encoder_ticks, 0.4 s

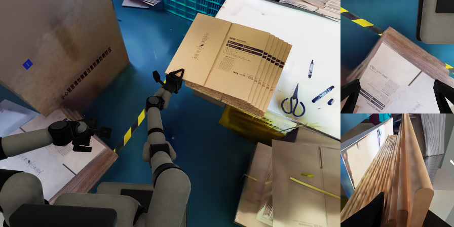R joints -19 -18 0 -51 -87 41 17, 670 -186 507, 85 -52 -5, 4 -3 100, 29. L joints -55 73 -74 -142 -6 59 -58, 302 181 520, -1 0 -100, -100 -1 1, 89. Camera 3 -196 1415, 44 5 -90, 6 -100 -3
1828,1846,2044,1467,1063,2516,2246,29,1423,2877,1201,433,1984,2718,1387,89

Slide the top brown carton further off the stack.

1824,1840,2056,1476,1057,2510,2255,0,1423,2877,1201,433,1984,2718,1387,89
